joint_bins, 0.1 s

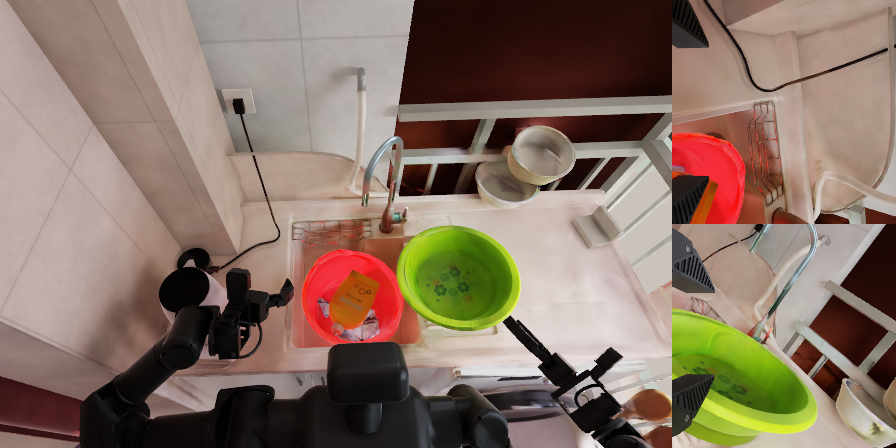R joints 56 -16 -94 -130 -135 68 7, 235 -411 409, 89 43 -18, 12 -60 -79, 77. L joints 7 77 48 -150 155 45 75, 368 228 447, 79 -14 -60, -17 -99 1, 108. Camera -87 44 1366, 56 -1 -83, -3 -100 -2

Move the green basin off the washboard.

135 126 141 138 118 125 127 140 128 128 128 128 128 128 128 255
